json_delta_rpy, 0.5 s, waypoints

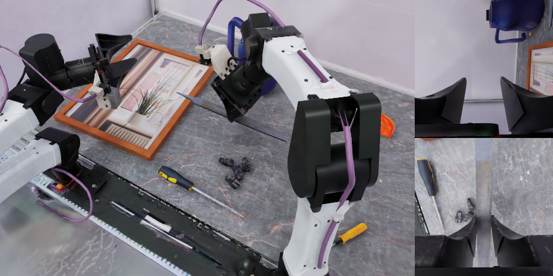R 281 -19 152, 2 50 -86, 100 -8 -2, 24. L 249 243 254, 78 -62 -1, -1 0 -100, 58. Camera -205 -227 716, 54 31 -78, 50 -87 0

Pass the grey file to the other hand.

{"right": {"position": {"x": -3.3, "y": -12.0, "z": 43.6}, "rotation": {"roll": 4.0, "pitch": -0.9, "yaw": 1.8}, "grip": 0.00}, "left": {"position": {"x": -20.3, "y": -59.8, "z": -43.8}, "rotation": {"roll": 0.1, "pitch": -0.7, "yaw": -14.2}, "grip": 0.70}}
